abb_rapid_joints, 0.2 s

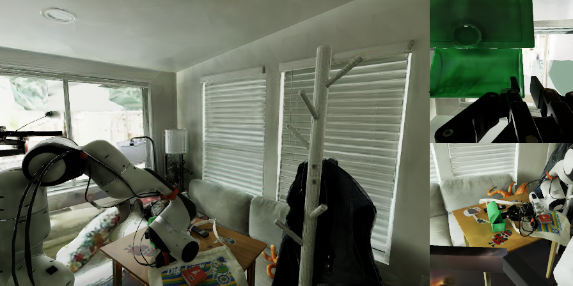R joints 22 -2 -40 -146 77 95 -145, 439 131 106, 16 97 -18, -99 16 -1, 20. Camera -34 -735 609, 70 71 -13, 71 -70 0
MoveAbsJ [22.4,-1.6,-39.7,-145.9,77.2,94.7,-144.6], vmax, fine, tool0;
g_MoveTo 20.3;

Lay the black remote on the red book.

MoveAbsJ [20.5,-4.4,-40.9,-144.6,72.4,93.5,-141.0], vmax, fine, tool0;
g_MoveTo 19.8;
